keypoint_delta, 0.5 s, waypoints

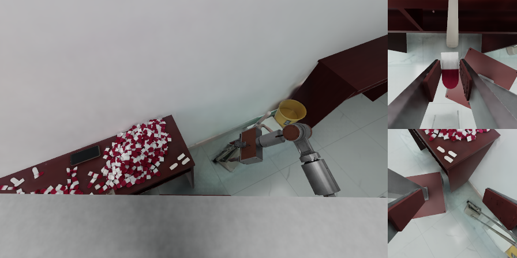R 185 775 324, -56 82 10, 18 1 98, 84. L -381 938 10, -15 94 31, 89 0 45, 26. Base. Camera 974, 0 86 51, 100 1 0

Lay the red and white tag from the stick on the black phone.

R500500500 L385448688419475522460484492 B500500500
